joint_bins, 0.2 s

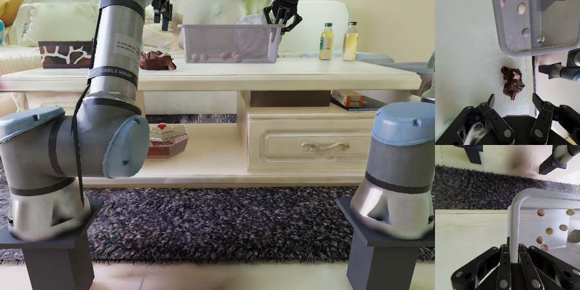R joints -64 -93 -86 -85 103 -155, 519 -185 104, 0 24 -97, -2 97 24, 12. L joints -94 -125 -32 -129 96 94, 620 204 144, -26 12 -96, -95 14 28, 88. Camera -559 3 121, 94 0 -34, 0 -100 -1

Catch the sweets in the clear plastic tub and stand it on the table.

120 117 138 128 129 120 0 128 128 128 128 128 128 254
